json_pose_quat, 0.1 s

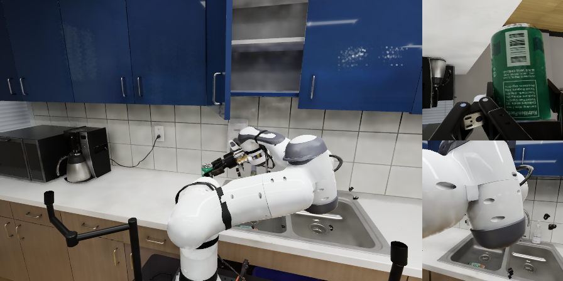R 468 123 440, -24 85 -47, -96 -29 -3, 59. Camera -513 -185 878, 93 27 -25, 27 -96 0
{"arm": {"position": [0.468, 0.123, 0.440], "rotation": [0.315, -0.694, 0.505, 0.406], "gripper": 0.059}}

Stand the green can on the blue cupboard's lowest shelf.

{"arm": {"position": [0.503, 0.104, 0.529], "rotation": [0.331, -0.657, 0.549, 0.396], "gripper": 0.019}}
